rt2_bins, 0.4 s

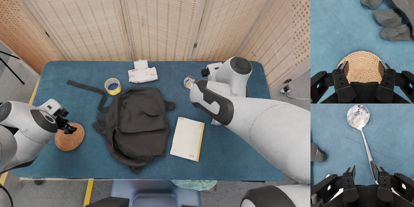R 617 -201 140, 17 7 -98, 31 -95 -1, 39. L 412 459 90, 17 -12 -98, -53 -85 1, 58. Camera 216 2 888, 41 5 -91, 10 -99 -1

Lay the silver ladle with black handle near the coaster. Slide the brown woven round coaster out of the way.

0 149 131 116 127 125 160 154 128 127 129 128 128 128 81
